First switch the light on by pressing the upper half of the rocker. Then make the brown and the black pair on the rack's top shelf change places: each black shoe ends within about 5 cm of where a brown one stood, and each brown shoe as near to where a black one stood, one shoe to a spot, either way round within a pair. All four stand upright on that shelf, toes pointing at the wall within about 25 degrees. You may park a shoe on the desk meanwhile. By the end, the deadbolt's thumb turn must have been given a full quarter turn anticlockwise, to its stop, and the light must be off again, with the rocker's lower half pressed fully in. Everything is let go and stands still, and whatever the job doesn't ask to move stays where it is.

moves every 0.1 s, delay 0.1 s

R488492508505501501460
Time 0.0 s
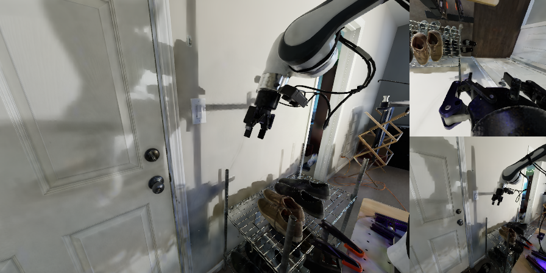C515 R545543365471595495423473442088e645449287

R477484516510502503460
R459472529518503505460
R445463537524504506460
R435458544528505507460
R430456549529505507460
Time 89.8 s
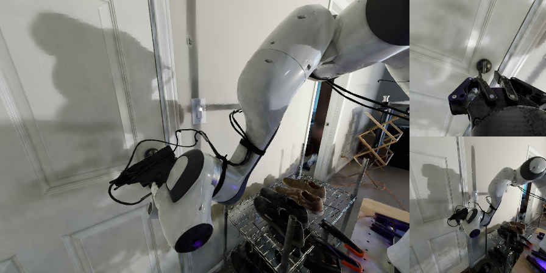C515 R450562366449500586580465548041e571480318

hold
hold
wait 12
R496500509499500500487
R491500518499500500487
R487500525499500500482
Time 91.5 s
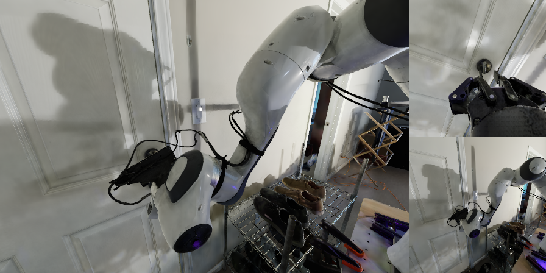C515 R449561367449499586581465548029e571481318

R484503528499499500491
R482507526498499499492
R484510517
R485512513
R485512510
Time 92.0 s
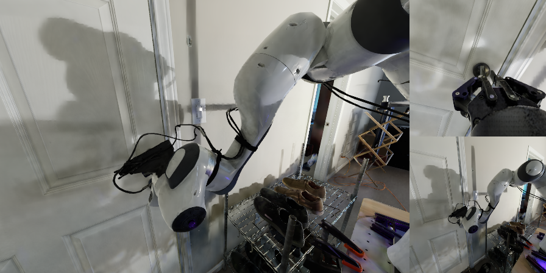C515 R447559375449498586581465547020e571482320

R485511510
R486511510
R486510512
R486510513
R488510512
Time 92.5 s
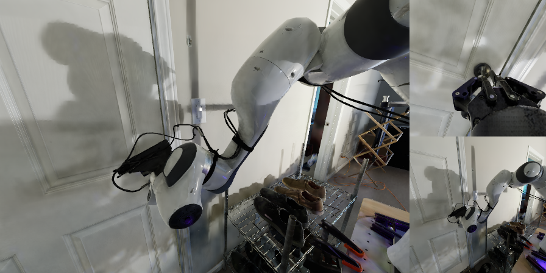C515 R445559377449499586581465547020e570483321

R487510513
R486510514
R486510514
R486510514
R486510514498499500480
R486510514498499500480
R488510515498500500483
R491508517498501500493
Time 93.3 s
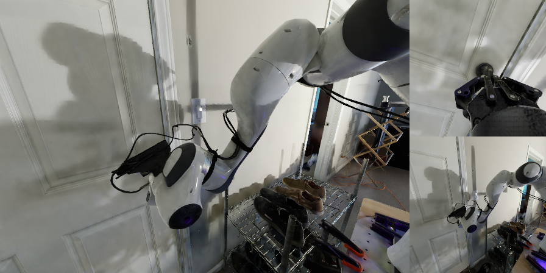C515 R443560375447499585580465549001e570484321

R496507517e496508505
R496507517
R496507517
R496507517
R496507517
R496507517
R496507517
R496507517
R496507517
R496507517
R496507517
R496507517
R496507517
R496507517
R496507517
R498507513
R500507510
R502507507
R502507506
R504509505498502500525
R506511504498502500525
R508512503498502500521
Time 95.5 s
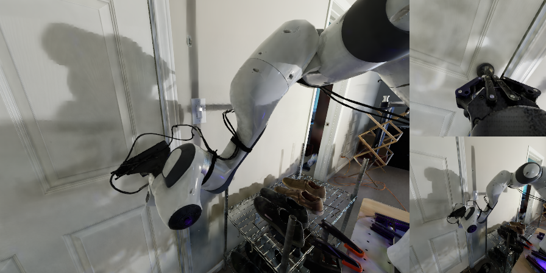C515 R444560376448499585580464549012e570484321

R508513500498501500513
R507512499498501501505
R506510500
R505507500498501502500
R504506501498501502500
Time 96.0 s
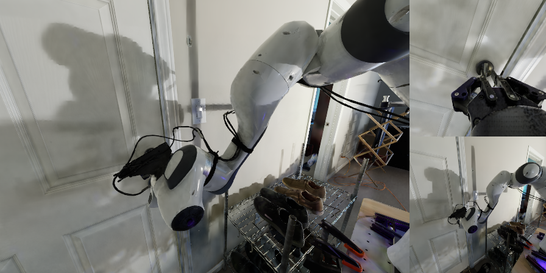C515 R445562376448500585579463549025e570484321

R504506500498501502500
R503505500
R503504500
R501502500
hold
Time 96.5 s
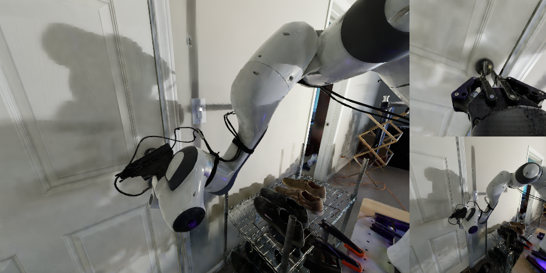C515 R446563376448500585580466549025e570484321

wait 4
R497499501
R495497502
R492496504
R490495506500501500500
R489497508
